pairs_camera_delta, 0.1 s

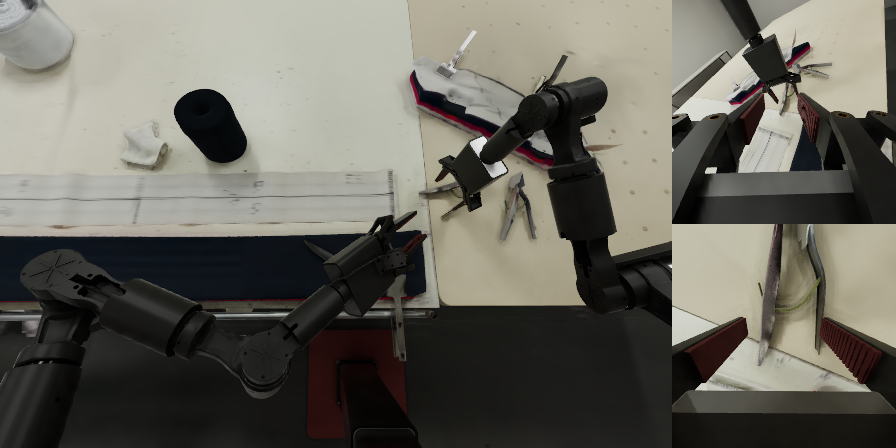R 313 -84 780, 0 25 97, 42 88 -23, 86. L 156 7 552, 68 -44 59, 43 89 17, 43. Camera 742, 2 -29 -96

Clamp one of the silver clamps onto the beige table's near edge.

R: position x=-14 y=+18 z=+7 rotation rx=-1.4 ry=-0.5 rz=-0.2 | L: position x=+0 y=+0 z=+0 grip=+1
